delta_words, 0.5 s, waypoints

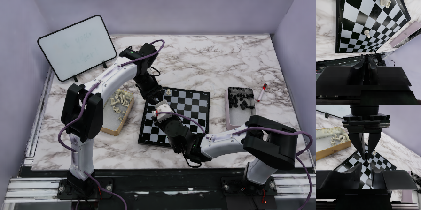R 29 837 434, -35 20 91, 85 -34 40, 31. L 14 826 461, 41 91 -8, 85 -34 40, 12. Camera 953, 1 88 48, 100 -1 0

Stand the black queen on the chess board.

R right 13 up 6 near 28 tipnear 1 cw 1 tipleft 1 close 1 L up 2 near 1 tipaway 0 close 12
